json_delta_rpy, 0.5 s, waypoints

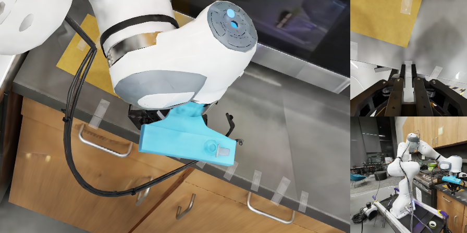R 352 -276 164, 1 0 -100, -20 -98 0, 13. Camera 3 2 1008, 39 -33 -86, -13 -95 30

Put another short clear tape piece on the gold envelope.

{"arm": {"position": {"x": 59.5, "y": 3.6, "z": 34.3}, "rotation": {"roll": -0.7, "pitch": -2.9, "yaw": -5.8}, "grip": 0.00}}
